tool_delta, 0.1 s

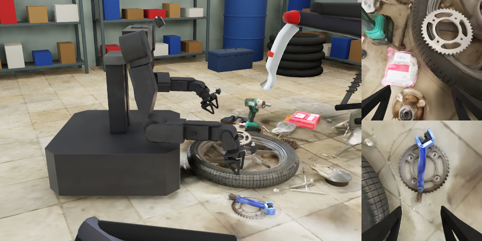R 252 736 1395, 29 95 -12, -41 1 -91, 54. L 210 699 2114, 57 81 -14, -38 11 -92, 85. Base. Camera 908, 0 34 94, 100 0 0

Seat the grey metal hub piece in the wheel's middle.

R500500500500500500501 L476484491494493504499 B500500500
